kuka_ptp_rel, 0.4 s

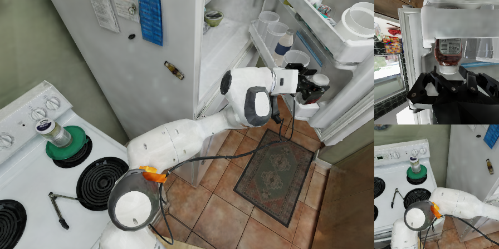R joints -120 -58 80 -107 0 164 62, 696 -273 431, 45 -88 -16, 89 44 5, 71. Camera 130 35 878, 53 14 -84, 26 -97 0

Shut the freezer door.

PTP_REL {A1 9.61, A2 5.00, A3 -4.90, A4 -4.27, A5 -0.76, A6 -1.97, A7 -5.45}
GRIP(72.2)
